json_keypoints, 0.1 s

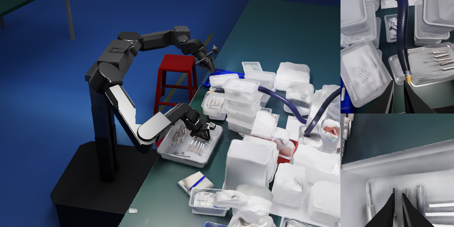R 619 -172 19, 54 15 -83, -28 -90 -34, 11. L 598 164 226, 64 -19 -75, -28 -96 0, 15. Base. Camera 733 -1752 1248, -16 81 -56, 98 19 0
{"right": {"points": [554.5, -190.2, 118.5, 623.8, -158.3, 24.5, 615.0, -186.4, 13.8]}, "left": {"points": [521.6, 186.4, 315.9, 593.0, 147.4, 226.1, 602.8, 180.7, 226.1]}, "base": [0.0, 0.0, 0.000]}

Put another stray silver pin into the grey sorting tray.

{"right": {"points": [556.3, -190.3, 122.4, 626.5, -158.2, 29.1, 617.7, -186.8, 18.1]}, "left": {"points": [521.7, 186.3, 315.9, 593.0, 147.3, 225.9, 602.8, 180.8, 225.9]}}
